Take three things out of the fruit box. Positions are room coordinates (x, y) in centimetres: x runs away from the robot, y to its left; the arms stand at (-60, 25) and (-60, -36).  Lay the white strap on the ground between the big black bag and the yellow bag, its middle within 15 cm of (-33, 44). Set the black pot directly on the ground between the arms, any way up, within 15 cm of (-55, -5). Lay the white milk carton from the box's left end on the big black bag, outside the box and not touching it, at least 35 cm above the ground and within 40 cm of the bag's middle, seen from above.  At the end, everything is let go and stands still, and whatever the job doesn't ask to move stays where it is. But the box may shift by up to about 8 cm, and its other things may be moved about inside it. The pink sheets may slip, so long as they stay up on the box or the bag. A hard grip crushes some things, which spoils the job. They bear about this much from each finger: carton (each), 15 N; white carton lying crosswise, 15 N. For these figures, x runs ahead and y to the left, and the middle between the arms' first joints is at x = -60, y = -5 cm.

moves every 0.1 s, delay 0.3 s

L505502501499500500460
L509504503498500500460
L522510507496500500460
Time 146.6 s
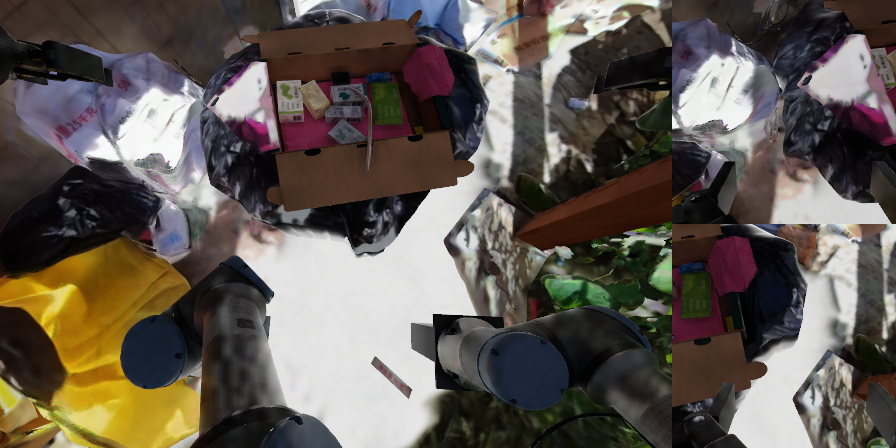C574 R594585318500587549600502495087 L411589329502588547600500496087

L530515510495500500477
L546521514492501501492
L554525516490501501500
L562527519489501501500
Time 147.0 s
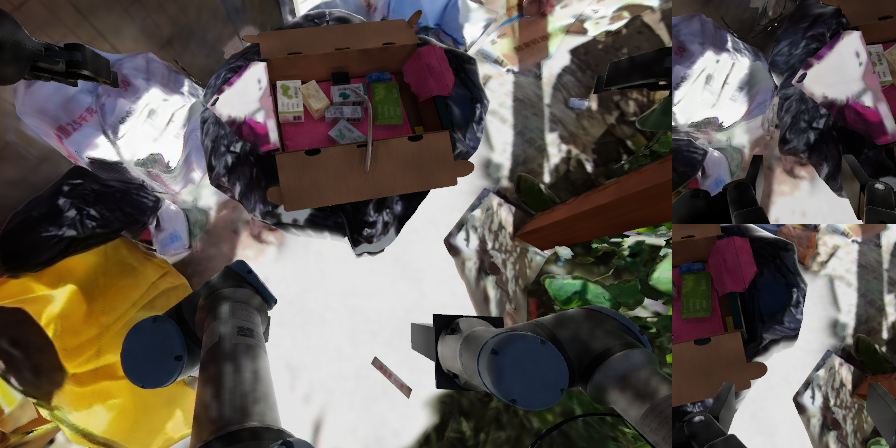C574 R594585318500587549600502495087 L416591330502590544600500496050

L563527519489501501500
L564527520489501501500
L564528520489501501500
L563528520489500500500
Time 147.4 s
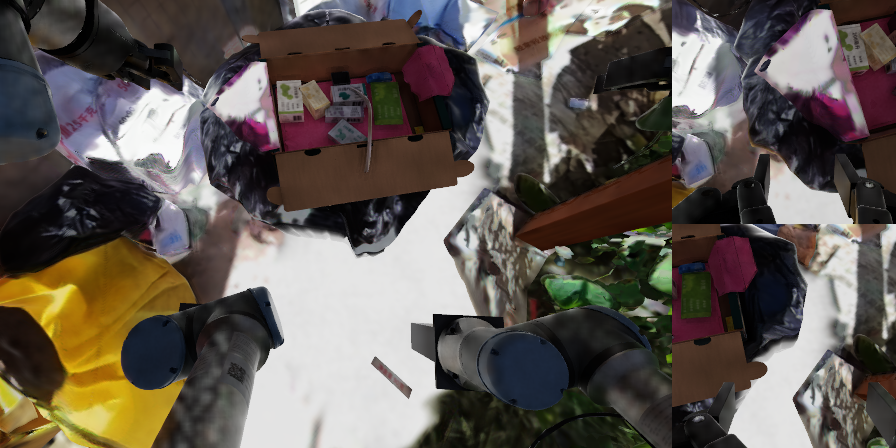C574 R594585318500587549600502495087 L436600336501594533600500494045

L564528519489500500500
L564528519488501501500
L564528519488501501500
L564528520488501501500
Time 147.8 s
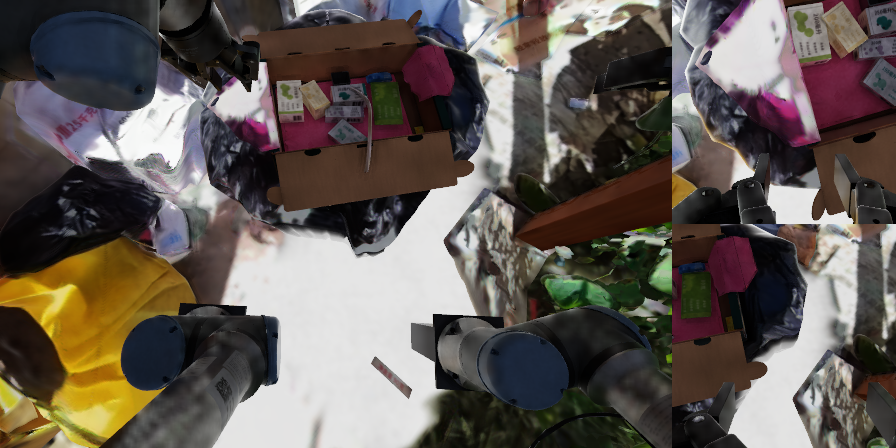C574 R594585318500587549600502495087 L459610343501598519600500493045

L564528519489500501500
L563530519490501501500
L562532518490501501500
L559537517492501500500
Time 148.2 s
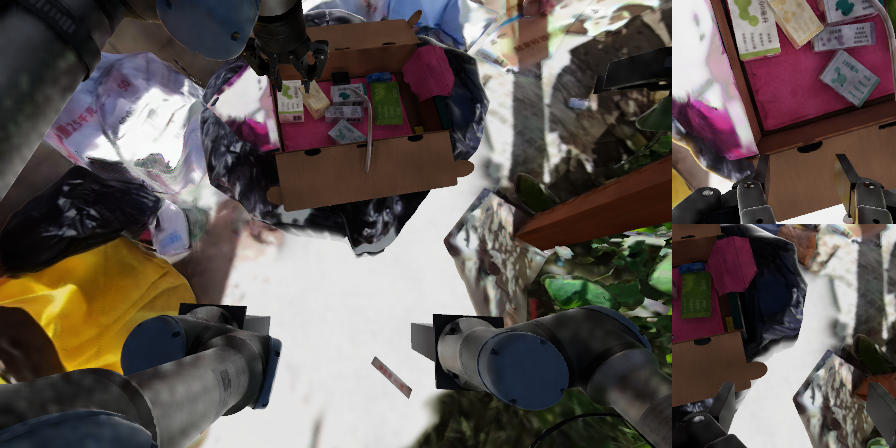C574 R594585318500587549600502495087 L483620350500600504600500492045

L555541516493500500500
L544540513496500500500
L535536511
L522525507
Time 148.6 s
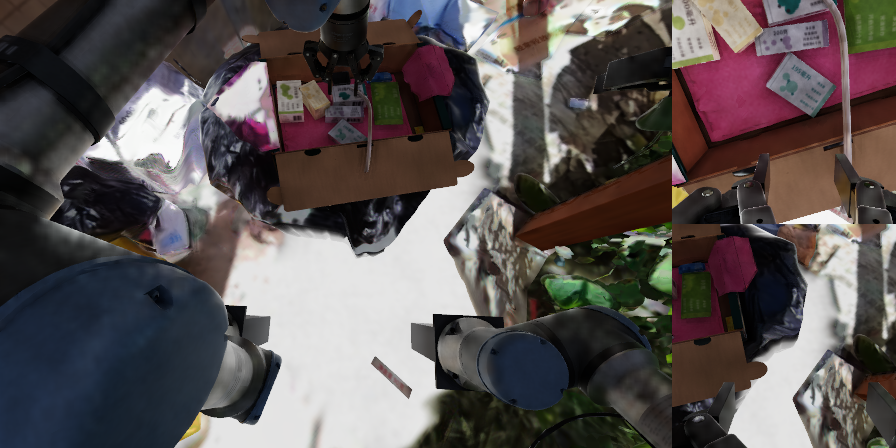C574 R594585318500587549600502495087 L505633356499600492600500491045

L515517505
L507507502
L504504501
hold
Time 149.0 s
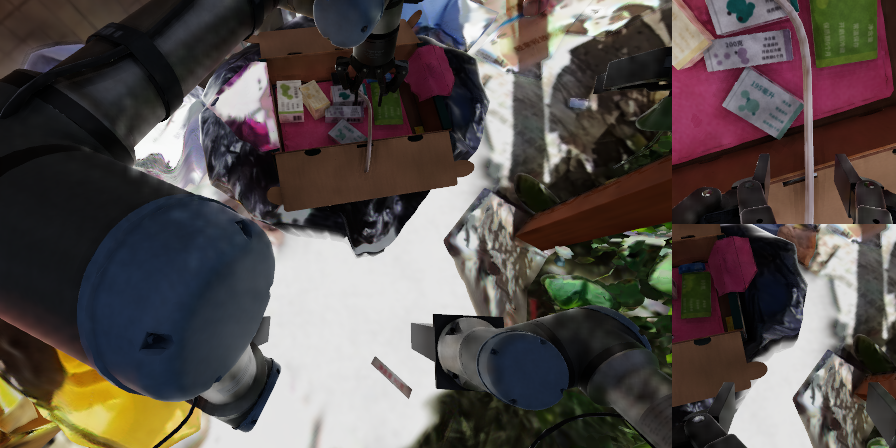C574 R594585318500587549600502495087 L516644360499599489600500491045

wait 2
L501507501
L502513502
L503529504500499500500
L505541505
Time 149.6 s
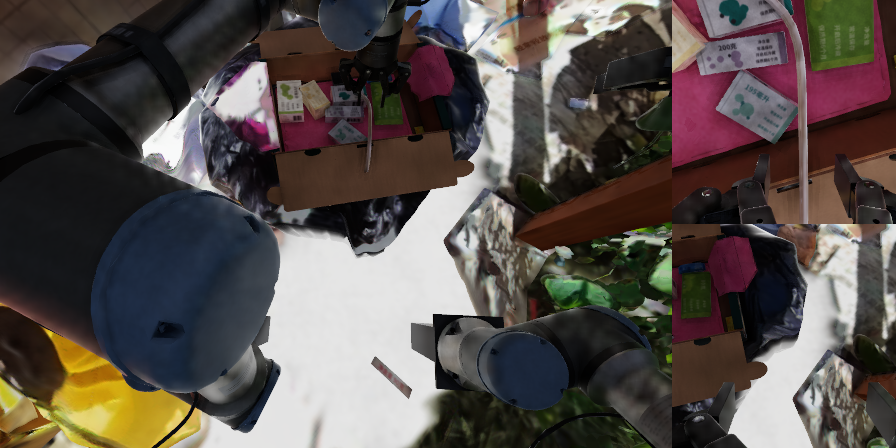C574 R594585318500587549600502495087 L518646360499599490600500491045

L504546504500498500500
L503541503
L501531501
L500524500
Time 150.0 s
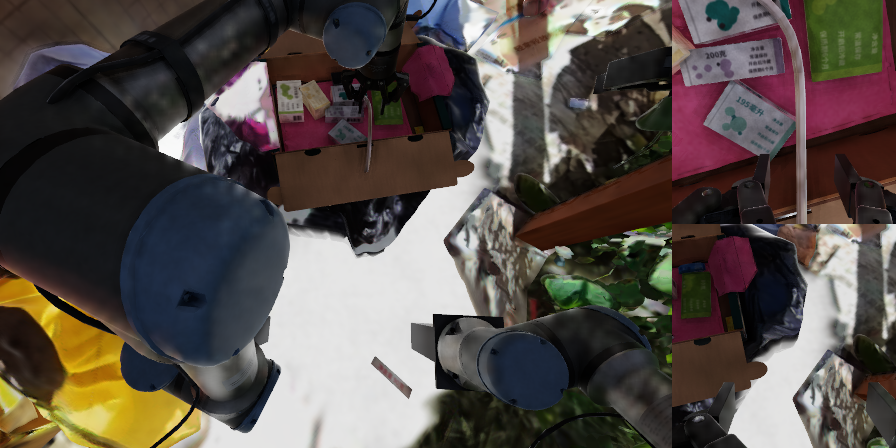C574 R594585318500587549600502495087 L519654362499599490600500492045

L500512499499500500460
L500506500499500500460
L500501500500500500460
L499501500500500500472
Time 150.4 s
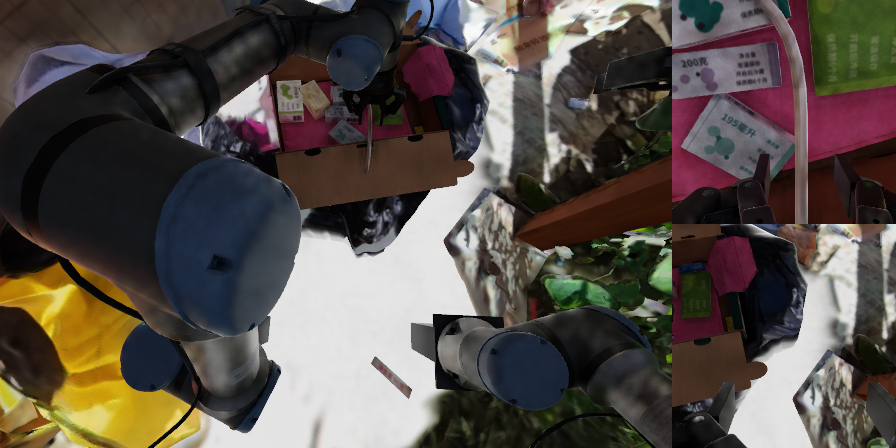C574 R594585318500587549600502495087 L519667362499599490600500493045

L499501500500500500487
L500500500500500500490
L500495501500500500490
L500491501500500500490
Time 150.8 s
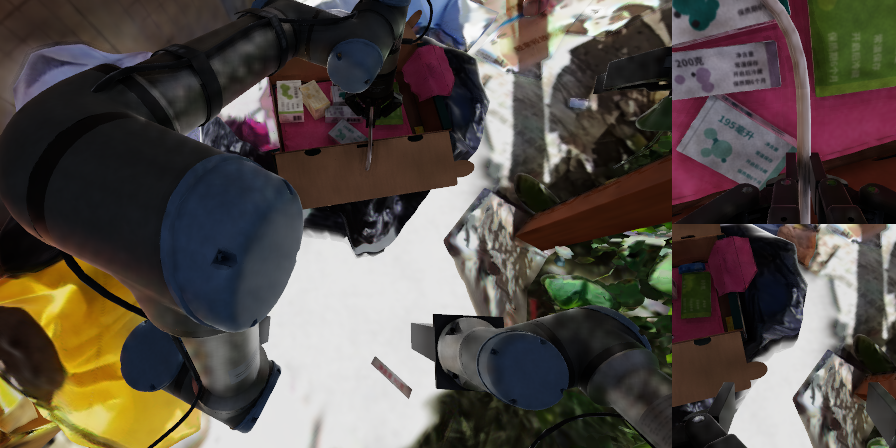C574 R594585318500587549600502495087 L519669362499599489600500493010

L500478500
L500468500
L495456498
L490453496
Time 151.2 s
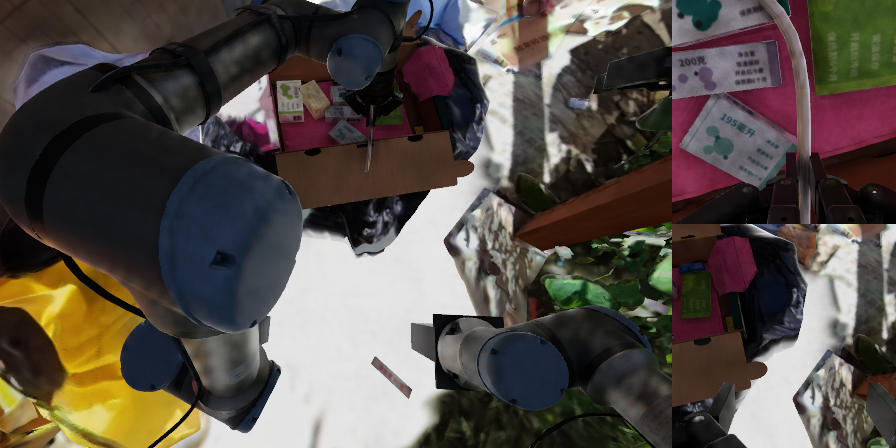C574 R594585318500587549600502495087 L519667362499599489600500493010

L483457494
L480465493
L482478494
L486486495
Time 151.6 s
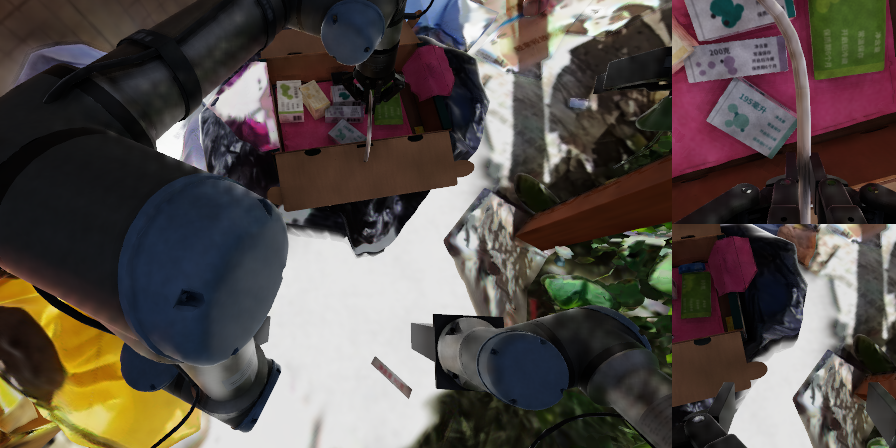C574 R594585318500587549600502495087 L517652361499599489600500493010

L493495497
L497498498
hold
hold
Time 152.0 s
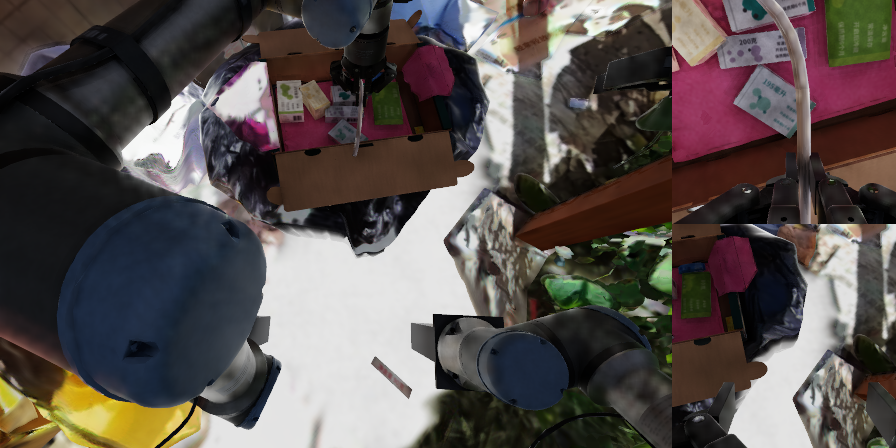C574 R594585318500587549600502495087 L512644359499599489600500493010

hold
L494500497
L489500495
L473499489502499500490
L462499485
L445498478503498500490
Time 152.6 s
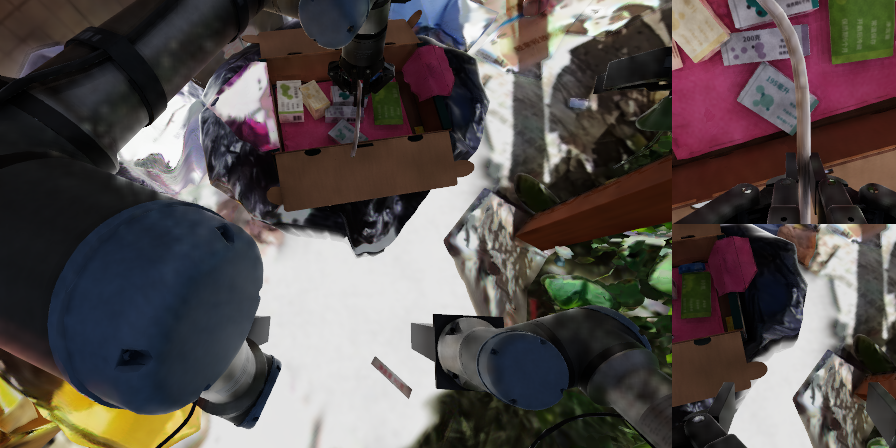C574 R594585318500587549600502495087 L511644359499599489600500493010

L437499475503498500490
L430498472504497500490
L429499472504497500490
L429498472504497500490
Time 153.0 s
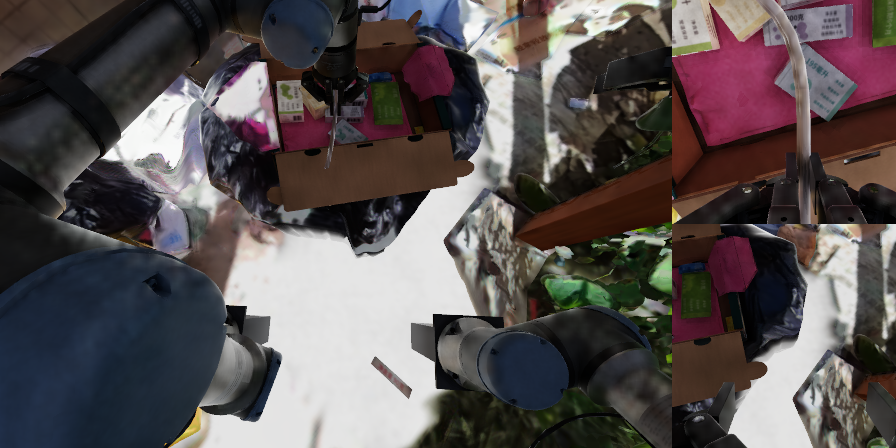C574 R594585318500587549600502495087 L495643352499600492600500495010

L429499471503498500490
L430498471503498500490
L429498472503497500490
L429500472504497500490
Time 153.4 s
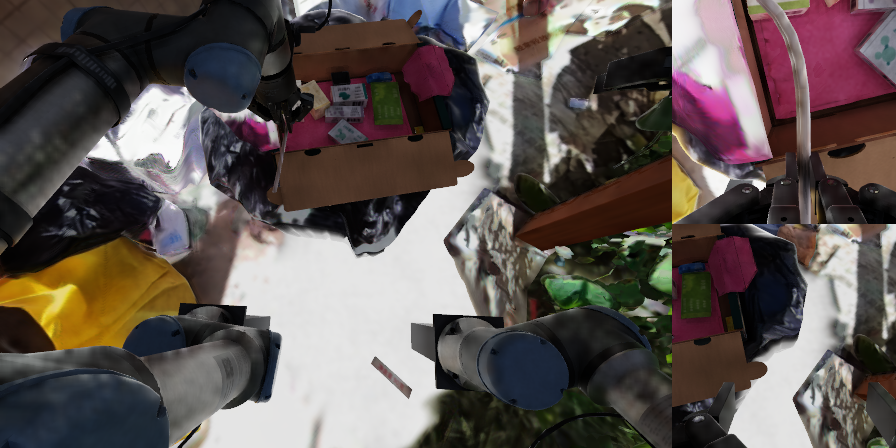C574 R594585318500587549600502495087 L469643342499600496600500498010

L429502472504497500490
L430507471503498500490
L430510471503498500490
L432518472503498500490
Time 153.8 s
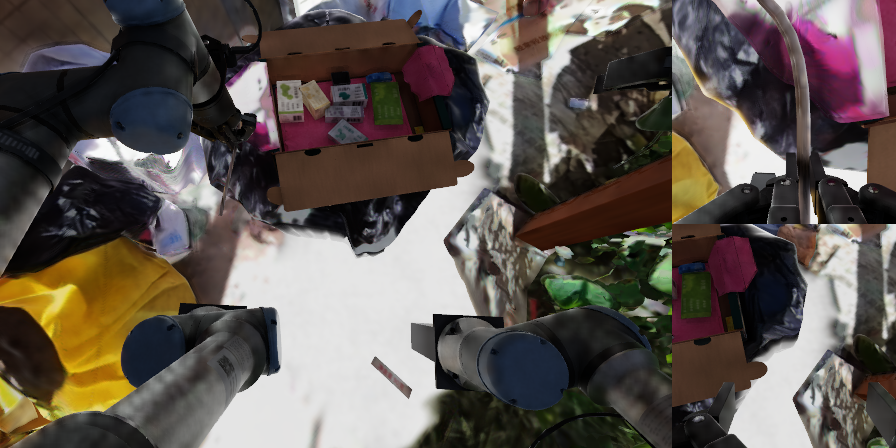C574 R594585318500587549600502495087 L443643331499600500600501502010

L433522473504497500490
L437532474503497500490
L439537475503498500490
L446548477502498500490
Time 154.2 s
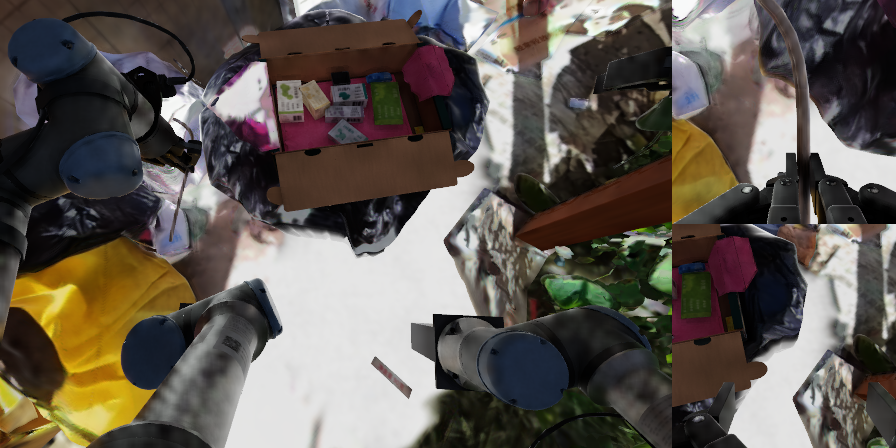C574 R594585318500587549600502495087 L421646322499600504600501504010

L450553480503498500490
L459562483
L464566485
L474571488501499499490
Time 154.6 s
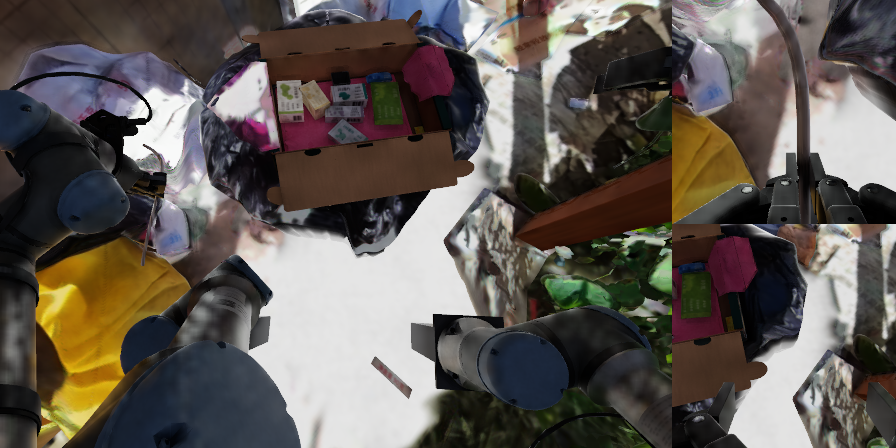C574 R594585318500587549600502495087 L396662312499600508600501508010

L479572491
L486575494
L490576495
L496577497
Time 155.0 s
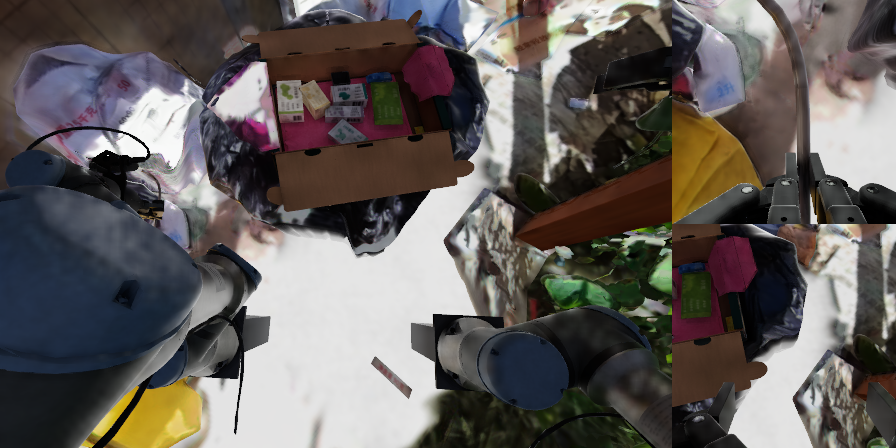C574 R594585318500587549600502495087 L383686307499599510600500509010

L498577498
L500578499
L501577499
L501577500
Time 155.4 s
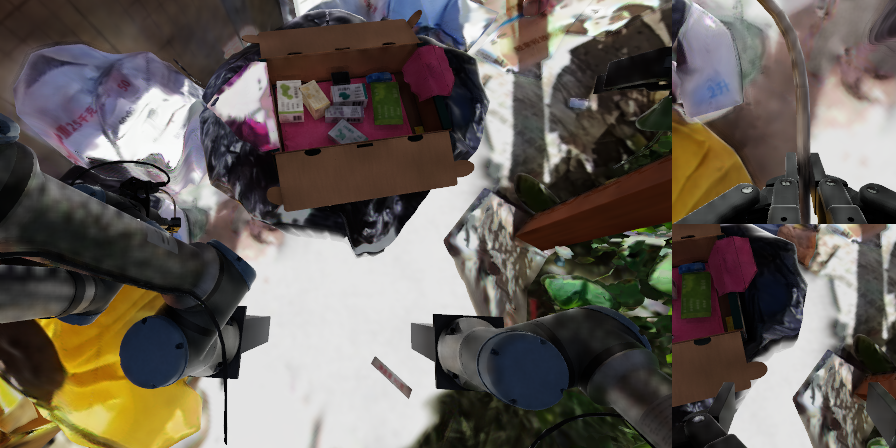C574 R594585318500587549600502495087 L380714305499599510600500510010

L501577500
L501578500
L501577500
L501577500
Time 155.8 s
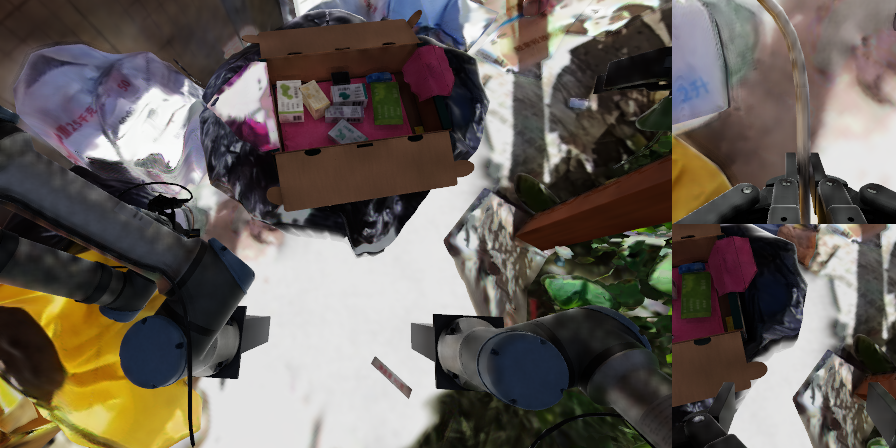C574 R594585318500587549600502495087 L380742305499599510600500509010

L501577500
L501570500
L501562500
L501547500
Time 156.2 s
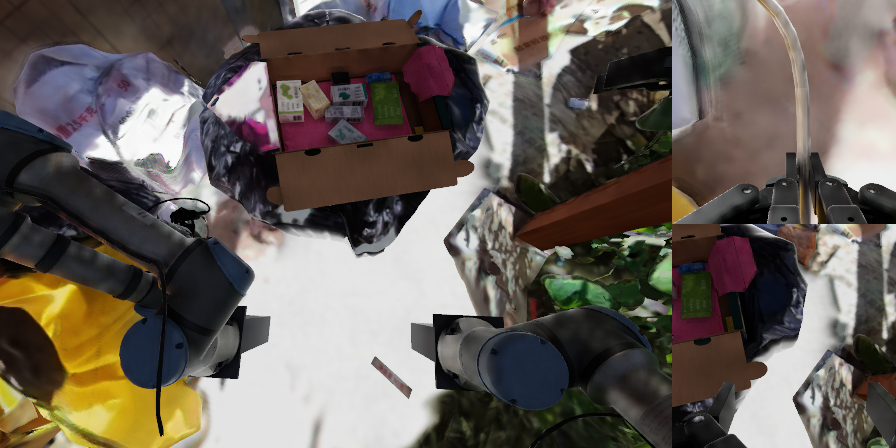C574 R594585318500587549600502495087 L380770305499599510600500509010

L501539500
L500526500
L500521500
L501511499500500500536
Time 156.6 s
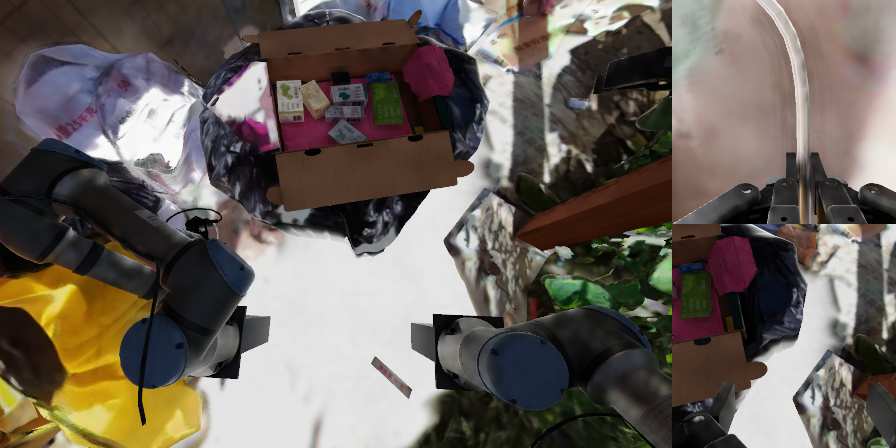C574 R594585318500587549600502495087 L380790305499599510600500509010

L501506499500500500536
L501502499500500500536
L500502500500500500524
L500501500500500500512
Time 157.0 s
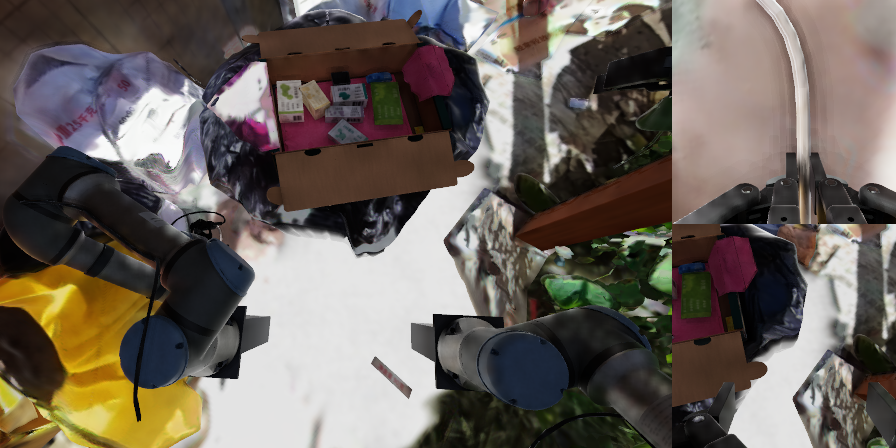C574 R594585318500587549600502495087 L380798305499599510600500509015

hold
hold
hold
R496502502500501501460 L501495499
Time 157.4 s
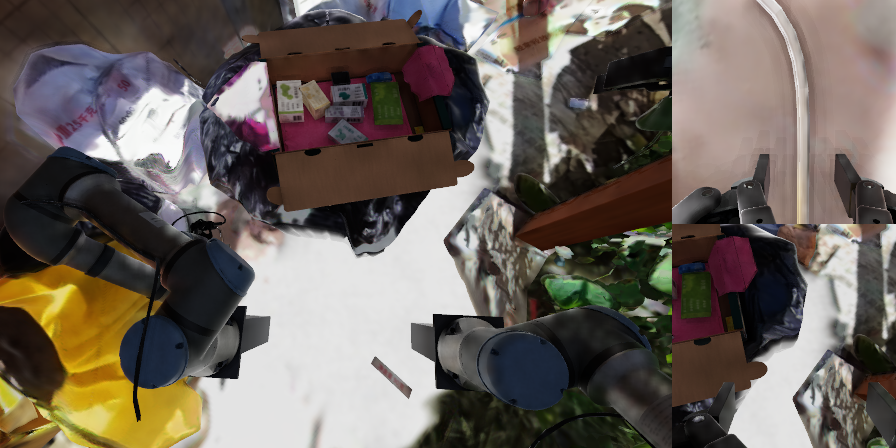C574 R594585318500587549600502495087 L380798305499599510600500509046

R492504504499502502460 L501489499
R482509511499506503460 L500473500
R475513516498508505460 L498462501
R461519524497512507460 L498444501
R454524528496514509460 L499435501
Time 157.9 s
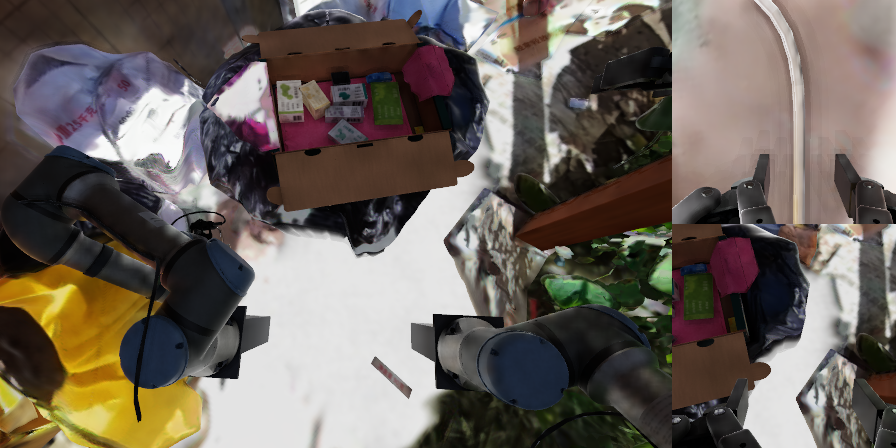C574 R592586319500587549600504493065 L380796305499599510600500509046

R445528532496517510467 L499427501
R444529533496518511481 L499427501
R442529534496518512493 L499426500
R442529534496518512500 L500426500
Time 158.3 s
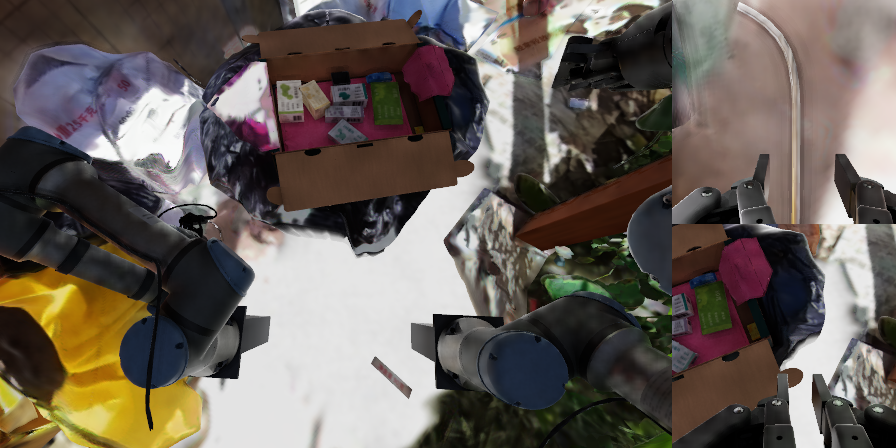C574 R578593328499589546597513478013 L380775305499599510600500509046

R441528534496518512500 L499426500
R441528534496518511500 L499426501
R441528535496518511500 L499425501
R441528535496518511500 L499426501
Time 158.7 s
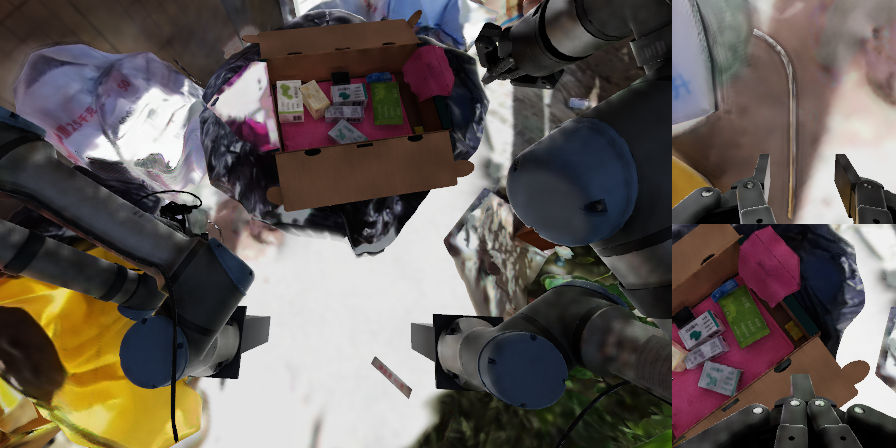C574 R557604340496591542586525455000 L380749305499599510600500509046

R441528535496518512500 L499426501
R441528534496518512500 L500425501
R441528534496518512500 L500425501
R441529534496518511500 L499425501
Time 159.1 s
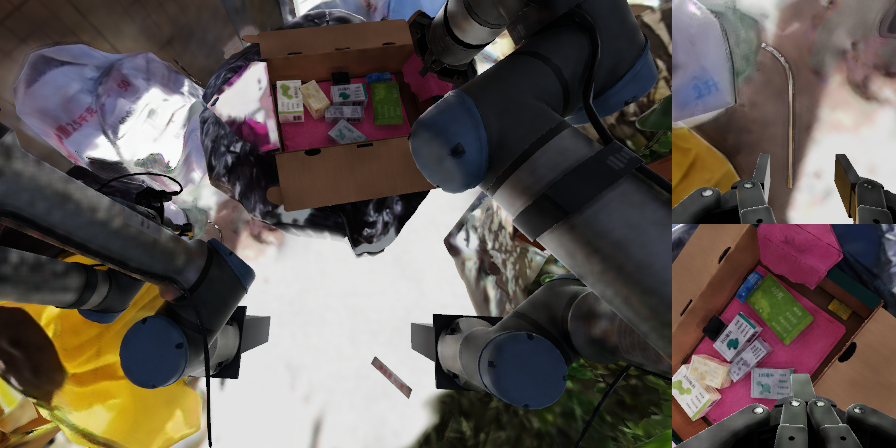C574 R539613352493592539572532438000 L380725305499599510600500509046

R441529534496518511500 L498426501
R441529534496518512500 L499426500
R441529534496518512500 L499425500
R441529534496518512500 L499425500
